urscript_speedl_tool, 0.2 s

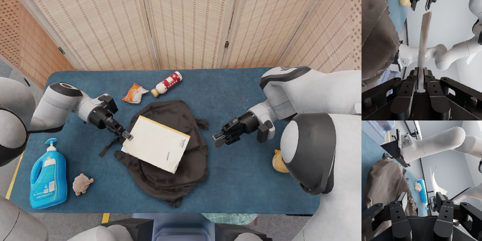R 115 698 227, -88 13 -47, -23 -96 17, 49. L -217 669 235, 83 4 -56, 8 -99 6, 7. Camera 856, -3 91 41, 100 4 0

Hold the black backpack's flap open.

speedl(in_tool([0.147, -0.097, 0.039, 0.22, -1.03, 0.67]), a=5) # right
rq_move(108) # right
speedl(in_tool([-0.200, -0.022, -0.138, 0.09, 0.25, -0.25]), a=5) # left
rq_move(255) # left
